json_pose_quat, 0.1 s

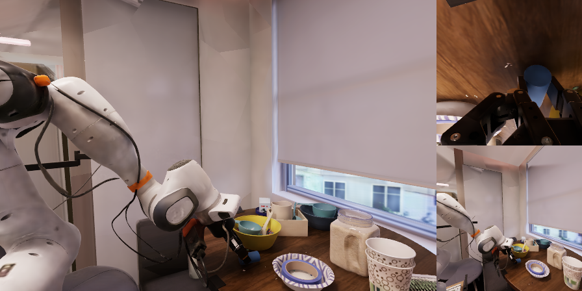R 483 3 24, 54 -4 -84, 16 99 5, 29. Camera 132 -539 392, 45 89 -6, 89 -45 -1
{"arm": {"position": [0.483, 0.003, 0.024], "rotation": [0.283, 0.083, 0.955, 0.003], "gripper": 0.029}}

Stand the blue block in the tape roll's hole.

{"arm": {"position": [0.484, 0.003, 0.026], "rotation": [0.282, 0.082, 0.956, 0.002], "gripper": 0.000}}
